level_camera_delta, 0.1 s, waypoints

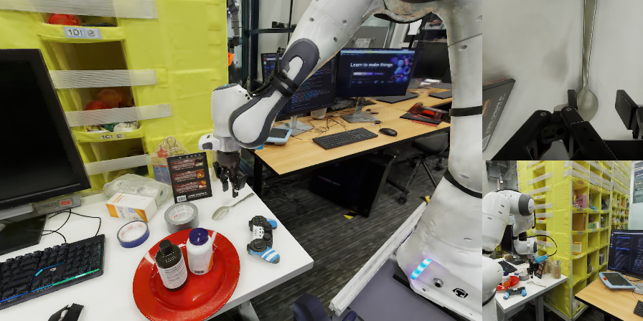R -36 456 603, 1 100 -1, 71 -2 -70, 44. Camera 533, 0 49 87, 100 0 0

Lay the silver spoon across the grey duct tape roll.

R502544504501501501491
